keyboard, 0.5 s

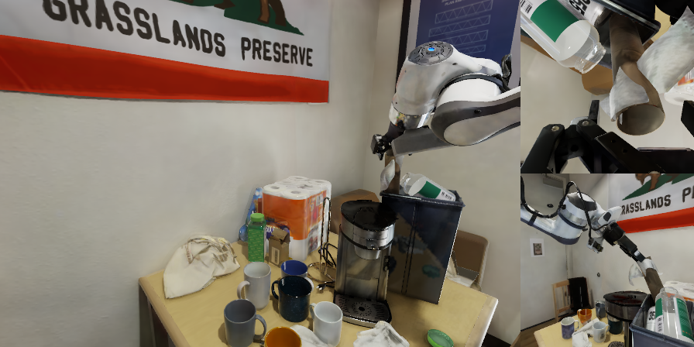R 404 113 754, 23 68 70, -97 20 14, 75. Camera 600, 0 22 98, 100 0 0

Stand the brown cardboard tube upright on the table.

> d1 f3 w3
